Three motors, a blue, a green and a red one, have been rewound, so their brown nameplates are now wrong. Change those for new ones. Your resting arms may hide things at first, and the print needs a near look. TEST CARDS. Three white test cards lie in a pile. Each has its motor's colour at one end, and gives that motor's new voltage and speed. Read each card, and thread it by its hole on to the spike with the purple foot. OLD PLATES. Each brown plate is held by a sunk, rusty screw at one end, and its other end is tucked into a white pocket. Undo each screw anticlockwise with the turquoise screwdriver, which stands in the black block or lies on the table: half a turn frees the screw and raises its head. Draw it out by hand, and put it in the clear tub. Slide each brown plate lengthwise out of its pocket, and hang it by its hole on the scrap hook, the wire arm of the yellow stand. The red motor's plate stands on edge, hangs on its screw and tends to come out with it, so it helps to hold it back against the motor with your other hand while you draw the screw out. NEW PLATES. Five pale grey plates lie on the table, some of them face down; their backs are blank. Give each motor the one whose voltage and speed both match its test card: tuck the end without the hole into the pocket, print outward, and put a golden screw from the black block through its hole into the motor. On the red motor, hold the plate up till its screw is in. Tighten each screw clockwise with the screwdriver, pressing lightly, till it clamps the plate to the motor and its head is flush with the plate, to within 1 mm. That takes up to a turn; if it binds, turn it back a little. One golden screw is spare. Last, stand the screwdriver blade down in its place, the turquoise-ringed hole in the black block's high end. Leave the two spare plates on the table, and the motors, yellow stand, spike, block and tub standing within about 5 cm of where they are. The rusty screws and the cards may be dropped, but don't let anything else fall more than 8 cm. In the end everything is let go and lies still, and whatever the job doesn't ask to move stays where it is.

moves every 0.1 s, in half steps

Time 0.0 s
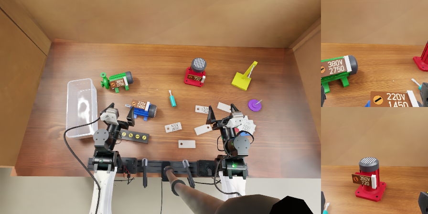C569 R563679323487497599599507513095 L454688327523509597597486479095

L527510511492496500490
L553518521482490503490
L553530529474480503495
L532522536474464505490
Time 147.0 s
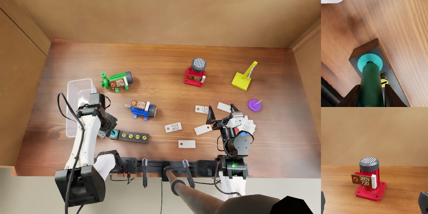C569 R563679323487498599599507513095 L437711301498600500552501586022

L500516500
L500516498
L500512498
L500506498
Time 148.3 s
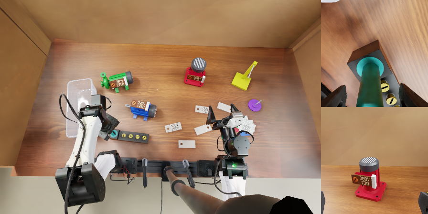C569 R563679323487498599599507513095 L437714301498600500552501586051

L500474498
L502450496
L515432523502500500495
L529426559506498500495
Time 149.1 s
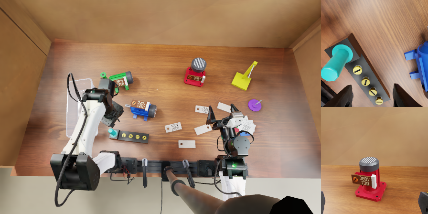C569 R563679323487498599599507513095 L445701314498600500553501585038

L554480575502488498495
L556486575502488496500
L541488554502490498500
L543494556504490496500
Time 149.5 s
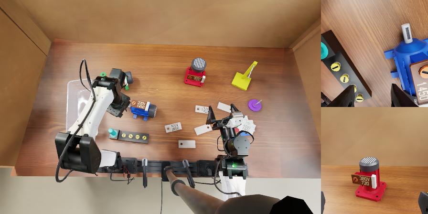C569 R563679323487498599599507513095 L452700323498600498551502586035

L547498562504490496500
L549502566502492496500
L545504556502492496500
L534498538504494496500
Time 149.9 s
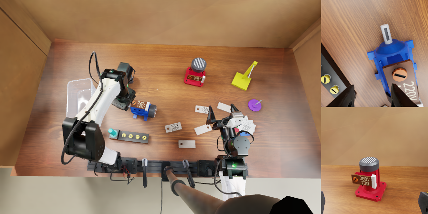C569 R563679323487498599599507513095 L457702331498600498548502588035

L528502531504496496500
L525508529502496496500
L527512529
L525510525
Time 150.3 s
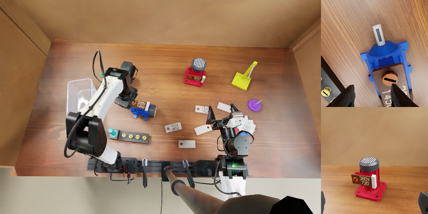C569 R563679323487498599599507513095 L459705333498600498547502588035

L525506523
L523504523504498496500
L523506523
L523506523
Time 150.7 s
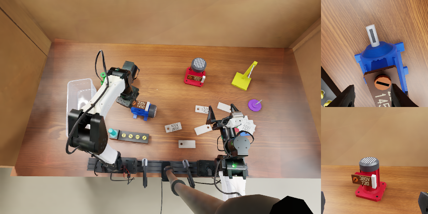C569 R563679323487498599599507513095 L460706335498600499547501588035

L521504519
L521500515
L519496515
L517494515
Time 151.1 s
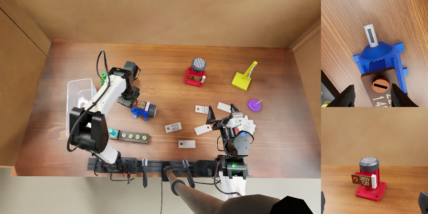C569 R563679323487498599599507513095 L461707336498600499547502588035

L517494515
L517494515
L514496509
L508498504
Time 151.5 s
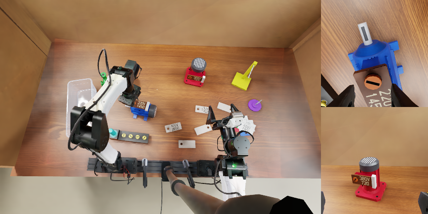C569 R563679323487498599599507513095 L462707337499600500547500589035

L504500502
hold
hold
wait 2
L500506500
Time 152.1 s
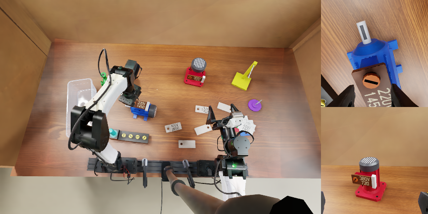C569 R563679323487498599599507513095 L463707337500600500546500589035

L500512500
L500516498
L498520492
L497526488
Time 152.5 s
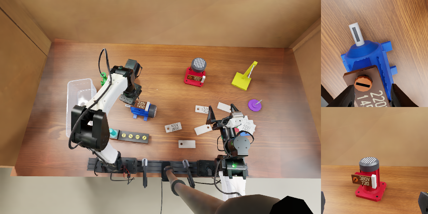C569 R563679323487498599599507513095 L463707340501600503546497589035

L495528484494500500500
L495526480492500500500
L495520478490500500500
L493518480492500500500
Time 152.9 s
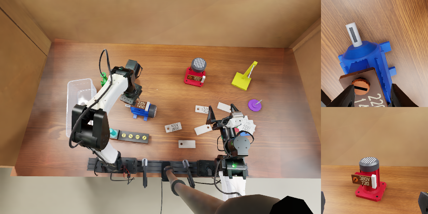C569 R563679323487498599599507513095 L464709340502600503546497589035

L493516480492500502500
L491516480492500502495
L493512486494500502495
L493510488494500502490
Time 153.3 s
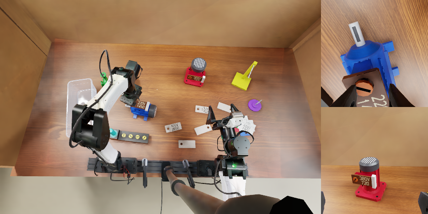C569 R563679323487498599599507513095 L463709339501600501546498589028

L495510488496500500490
L498510492498500500490
L500510494498500500490
L500510498498500500490
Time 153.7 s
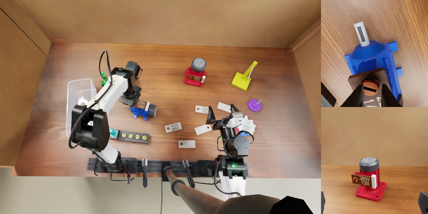C569 R563679323487498599599507513095 L463709338500600501546499589014

L500510498498500500492
L498510496496500500494
L498510494496500500495
L498510492494500500495
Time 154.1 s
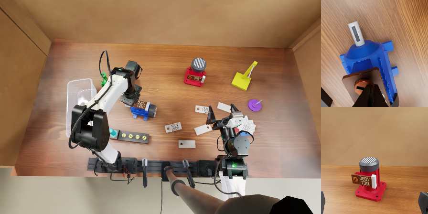C569 R563679323487498599599507513095 L464709339502600503546497589000

L498510490
L498510492
L498510492
L498510492496500502505
L498510492
L498510492
L498510492
L496510492
L496510492
L496510492
L496510492
L498510492
L498510492
L496510492
L496510492
L496510492
L496502490494500502517
L495494488494500502517
L496488490494500502527
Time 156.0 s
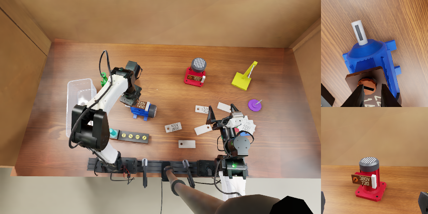C569 R563679323487498599599507513095 L463709337501600500546500589020

L496480496498500502518
L498478506504500500508
L501472516510500498500
L501472516510500498500
L503472516510500498500
L503472516510500498500
L503472516510500498500
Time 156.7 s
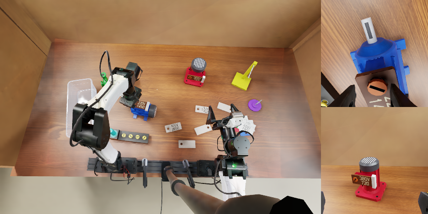C569 R563679323487498599599507513095 L463710335500600496546504589033

L501472516510500500500
L501478516510500500500
L500482510508500500500
L500488506
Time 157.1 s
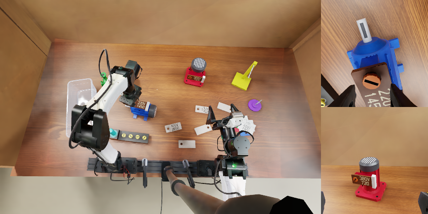C569 R563679323487498599599507513095 L463708337501600499546501589033

L498494504
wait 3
L498506502
L498512504
L498516502
L498522500
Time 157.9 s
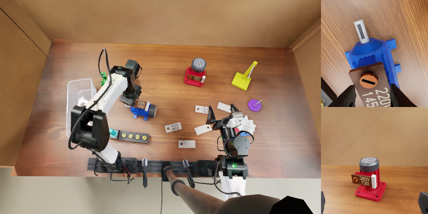C569 R563679323487498599599507513095 L463707338501600501546499589033

L498528498
L496532492
L495532486494500502500
L493528484492500502500
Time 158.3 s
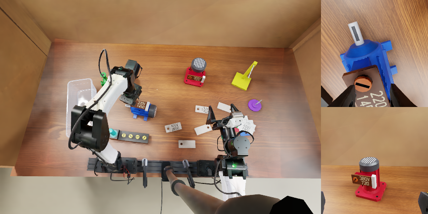C569 R563679323487498599599507513095 L464708339501600503546497589033

L493526484492500502500
L495524486492500502500
L495524486492500502495
L496518490494500502495
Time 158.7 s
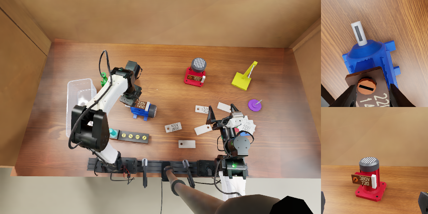C569 R563679323487498599599507513095 L463709338501600501546498589030

L498514494496500500490
L498512496496500500490
L498510496496500500490
L500506498498500500490
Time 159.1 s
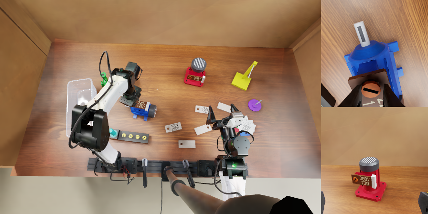C569 R563679323487498599599507513095 L463710337500600501546499589019

L500506500498500500490
L500506500498500500495
L500504500498500500495
L500504500498500500495
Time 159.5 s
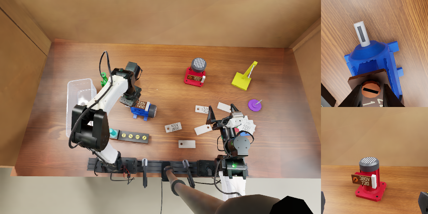C569 R563679323487498599599507513095 L463710337500600501546499589019

L500504500498500500505
L500504500
L500504500
L500504500
L500504500
L500504500
L500504500
L500504500
L500504500
L500504500
L500504500
L500504500
L500502500498490500500
L500500500498482500500
L500498500498474500500
L500496502498470500500
L500494502498468500500
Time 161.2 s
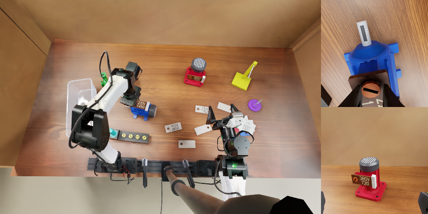C569 R563679323487498599599507513095 L463710337500600500538500592019

L500490504498466500500
L500488504500464500500
L500486504500464500500
L500478504502462500500
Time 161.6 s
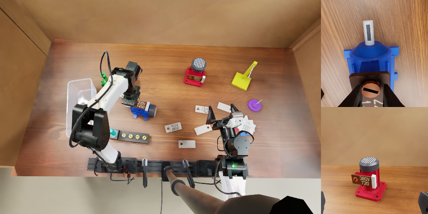C569 R563679323487498599599507513095 L463710337500600499525501597019

L500470504502458500500
L500464502502456500500
L500460502504456500500
L500458502504456500500
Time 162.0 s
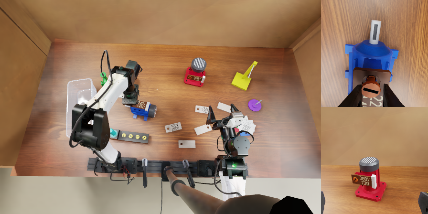C569 R563679323487498599599507513095 L463708337500600498506502600019

L498454500504456500500
L498460500504468500500
L500466502506478498500
L502470504506486498500
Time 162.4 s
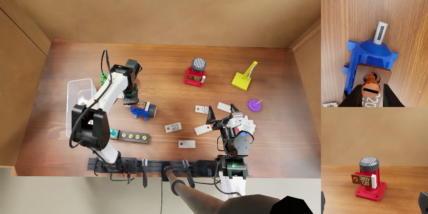C569 R563679323487498599599507513095 L463707337499600497492503600019

L500470504506492498500
L500470504506494498500
L500470504506494498500
L502474504508496498500
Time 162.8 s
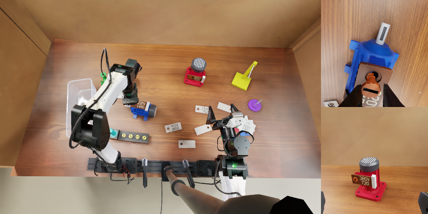C569 R563679323487498599599507513095 L463705337499600497490503599019

L502478508508496498500
L502484506506498498500
L502492504
hold
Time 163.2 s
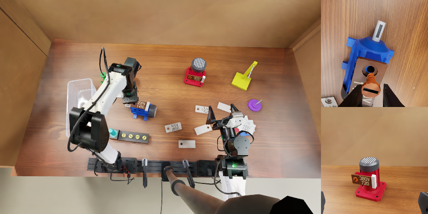C569 R563679323487498599599507513095 L463703337500600500489500599019

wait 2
R478506503494494494500 L472494493
R458510506487486487500 L443488489
R452510508485484483500 L429486483
R454498508489486479493 L427490476498508502500
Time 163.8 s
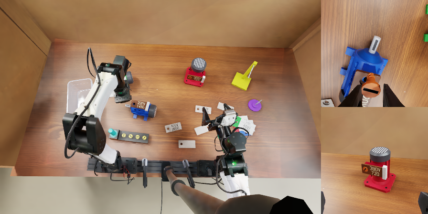C569 R557683324479506598598505520095 L455699338501600502484498599019

R452492508489486479493 L426498470494510502500
R454488510491488478500 L430504467492512502500
R457488512493488478500 L428506469492512502500
R455490512493488478500 L424506468492512500500
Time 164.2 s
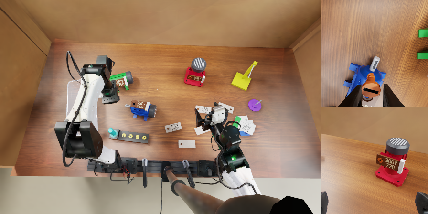C569 R546686325468520593594497533089 L441696335500600503483497598019

R457490512493488480500 L428508469492512500500
R455488514493488480494 L429512471492512500500
R451486514491486480494 L429514471494512500500
R451486514493486482500 L433514473494512500500
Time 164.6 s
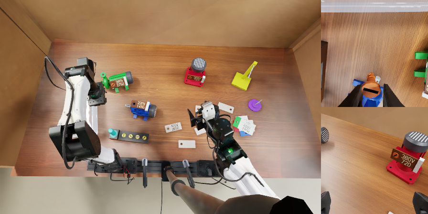C569 R537688326462532587590491543084 L427695332500600502482498598019

R451488514493484482500 L431518475494512500500
R449492513491484480500 L429520479494512500500
R448490511491484482500 L429522483494512500500
R444490511491482482493 L427526486494512498500
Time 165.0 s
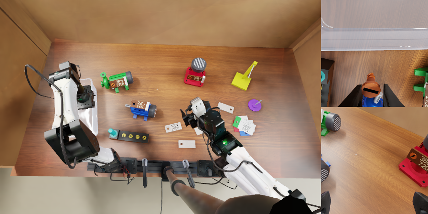C569 R529690327457544579584486553082 L414696328499600501481499598019

R443494513489480483493 L423528490494512498500
R444492511491480482500 L426524494496510500500
R440494511489480483500 L424522498498510500500
R436494509489478485500 L420522496498510500500
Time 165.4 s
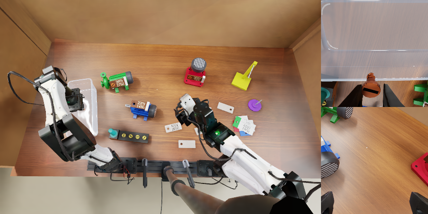C569 R520692329456556570577483562077 L402698325500600500480499598019

R438494509489478487500 L422524496498510500500
R430496509487474483493 L452522500498510498519
R418500508483470481493 L478518505498512498519
R406500511481466479493 L492516508498510498511
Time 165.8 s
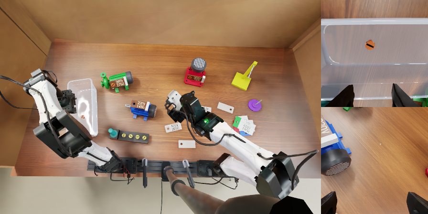C569 R510694331456569558567482572070 L394698324499600501482499598037

R404502509481466479500 L496516508498508498500
R404502511481464481495 L496518506498506498500
R404502509481464481500 L496518506498506498500
R404504509479464481495 L498514506
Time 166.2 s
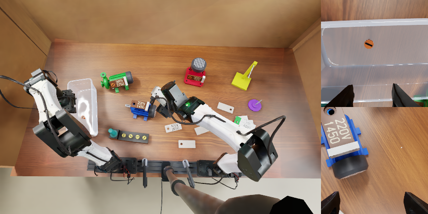C569 R497697333460583540552485584064 L394700325500600500484500599037

R402504509479464481500 L500508502
R402506509479464481495 L500504502
R404506509479464483500
R428502503488474491500
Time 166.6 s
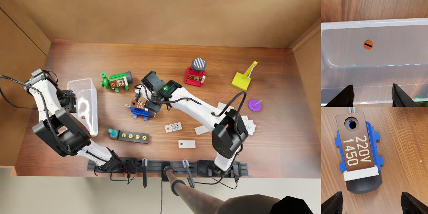C569 R484700335467592522537491593059 L394700325500600500485500599037

R434502503490476494500
R442502499488476491500
R436506501486476491500
R450508498490480494500
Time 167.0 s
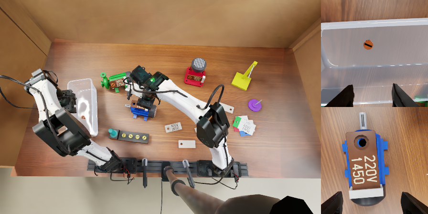C569 R476701336472595512528496596059 L394700325500600500485500599037

R462514496494484498495
R472516493496488500495
R476520493494490500500
R480524491494490498500
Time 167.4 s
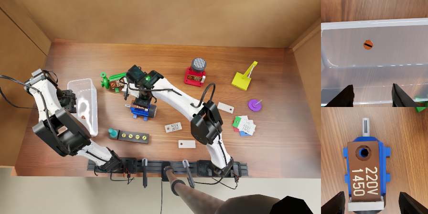C569 R473703337473596509524497597055 L394700325500600500485500599037

R482522491494492498500
R482520491494492500500
R480518491494492500500
R480516491494492500500
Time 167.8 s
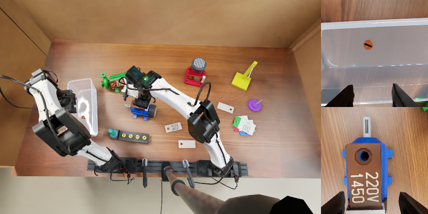C569 R472706337474596508523498597055 L394700325500600500485500599037

R481512489496492500500
R485508489496494500500
R487504489496494502500
R488504491496494502500
R488504491496494502500
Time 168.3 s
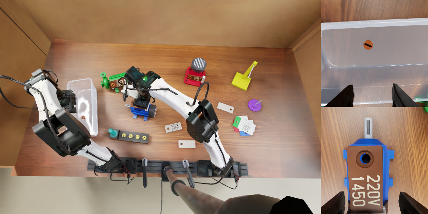C569 R472706337474596507522499598055 L394700325500600500485500599037

R488504491
R490504492
R494504492
R498502496
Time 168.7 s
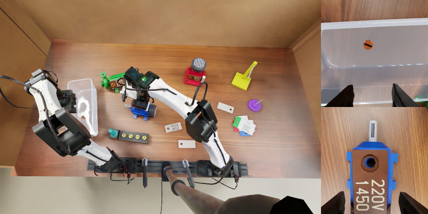C569 R470707336473596505520500598055 L394700325500600500485500599037

hold
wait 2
R500508500
R500514500
R500518498
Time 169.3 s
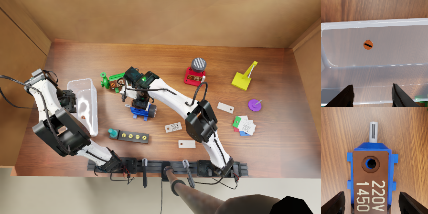C569 R470707336473596505519500598055 L394700325500600500485500599037

R500526496
R504532494
R506536492
R506532492
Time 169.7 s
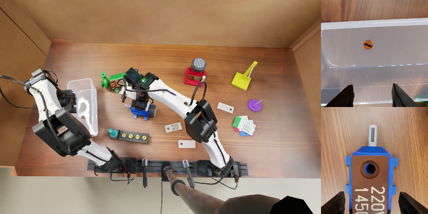C569 R469708337472596506519500598055 L394700325500600500485500599037

R508528492
R508522494
R508520496
R508520496
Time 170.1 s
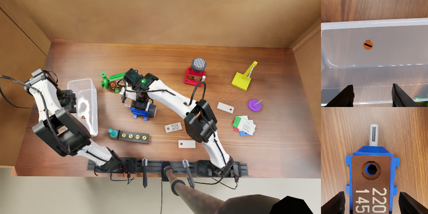C569 R469709336472596506519500598055 L394700325500600500485500599037

R508520496500502496493
R508516496500502496493
R506508498500500498486
R502500502502500498486
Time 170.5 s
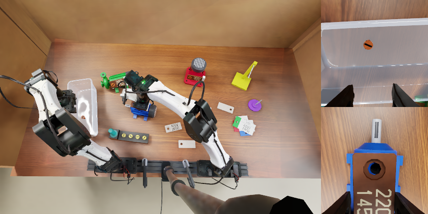C569 R470712335473596504519501598041 L394700325500600500485500599037

R502500502502502500486
R502498504502502500486
R502500502502502498493
R502500502502502498493
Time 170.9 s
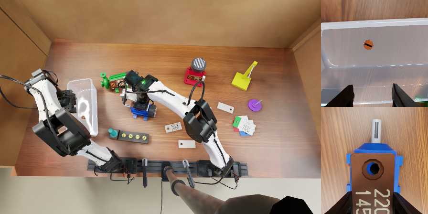C569 R470712335473596505519501598039 L394700325500600500485500599037

R502498500500500500493
R502498500
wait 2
R496498496
R490498492
R490498492
R486498495
R480498497
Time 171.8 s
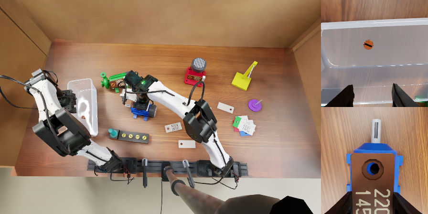C569 R470712335474596505519500598039 L394700325500600500485500599037

R478498497
R476498499
R470498501
R470498501
